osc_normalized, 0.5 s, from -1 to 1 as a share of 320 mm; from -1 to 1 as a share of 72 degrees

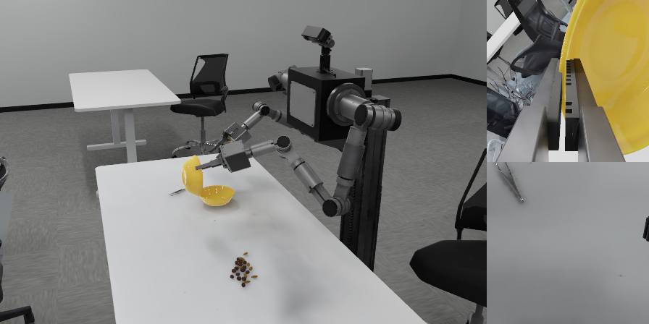R 332 -387 126, 81 3 -59, 2 -100 -3, 92. L 539 116 259, 92 -28 -29, -40 -65 -64, 3. Camera 940 1680 869, -32 -88 -34, -94 34 0

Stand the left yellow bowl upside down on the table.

[0.391, 0.500, 0.069, 0.079, -0.233, 0.162, -1.00, 0.000, 0.000, 0.000, 0.000, 0.000, 0.000, 1.00]
